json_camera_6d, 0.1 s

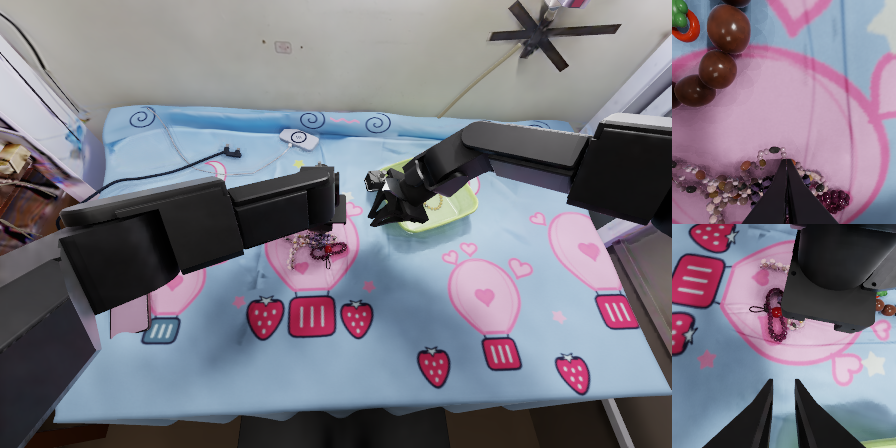R 77 -10 592, -61 50 62, -20 -85 48, 16. L -30 12 666, 0 48 87, 100 0 0, 0. Base. Camera 599, 0 -49 -87
{"right": {"position": [0.077, -0.010, 0.592], "rotation": [-0.766, -0.169, -0.621, -0.204, -0.851, 0.483], "gripper": 0.016}, "left": {"position": [-0.030, 0.012, 0.666], "rotation": [-0.003, -0.875, 0.484, 1.000, -0.004, -0.002], "gripper": 0.000}, "base": [0.000, 0.000, 0.000]}

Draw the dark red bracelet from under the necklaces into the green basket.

{"right": {"position": [0.061, 0.008, 0.593], "rotation": [-0.708, -0.195, -0.678, -0.232, -0.843, 0.485], "gripper": 0.016}, "left": {"position": [-0.030, 0.012, 0.666], "rotation": [-0.003, -0.875, 0.484, 1.000, -0.004, -0.002], "gripper": 0.000}, "base": [0.000, 0.000, 0.000]}
